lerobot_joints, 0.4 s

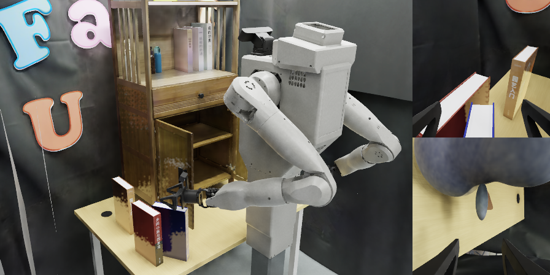R joints 55 -16 -29 94 69 50 -8, 144 -471 132, 78 39 -49, 55 -7 83, 42. L joints -53 -11 17 -124 9 -15 -13, 241 416 304, 82 57 -8, 57 -82 0, 81. Camera -914 1177 1067, 71 -61 -34, -65 -76 0
{"right_j1.pos": 54.8, "right_j2.pos": -16.2, "right_j3.pos": -29.3, "right_j4.pos": 94.2, "right_j5.pos": 68.7, "right_j6.pos": 49.9, "right_j7.pos": -8.2, "right_grip.pos": 47, "left_j1.pos": -53.3, "left_j2.pos": -11.3, "left_j3.pos": 17.0, "left_j4.pos": -124.2, "left_j5.pos": 8.8, "left_j6.pos": -14.9, "left_j7.pos": -13.5, "left_grip.pos": 90}

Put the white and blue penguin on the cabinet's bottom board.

{"right_j1.pos": 55.8, "right_j2.pos": -18.4, "right_j3.pos": -26.6, "right_j4.pos": 94.0, "right_j5.pos": 67.5, "right_j6.pos": 48.1, "right_j7.pos": -9.8, "right_grip.pos": 46, "left_j1.pos": -55.8, "left_j2.pos": -7.8, "left_j3.pos": 13.0, "left_j4.pos": -124.3, "left_j5.pos": 8.9, "left_j6.pos": -17.1, "left_j7.pos": -22.2, "left_grip.pos": 91}
